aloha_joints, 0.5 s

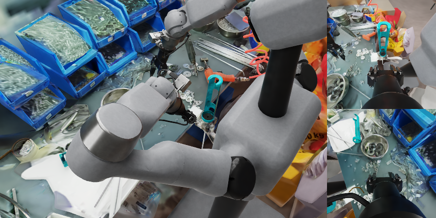R joints -109 -60 54 93 95 -24 -31, 534 -143 95, 16 33 -93, 89 -46 -1, 56. L joints 99 53 -74 -131 -91 21 26, 258 -29 164, -8 -52 -85, -99 15 0, 54. Camera -71 542 1016, 39 -49 -78, -78 -62 0
[1.719, 0.927, -1.288, -2.288, -1.587, 0.367, 0.461, 0.61, -1.910, -1.046, 0.950, 1.624, 1.660, -0.422, -0.545, 0.64]

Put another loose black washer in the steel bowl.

[1.719, 0.927, -1.288, -2.288, -1.587, 0.367, 0.461, 0.62, -1.900, -0.962, 0.742, 1.604, 1.649, -0.356, -0.522, 0.65]
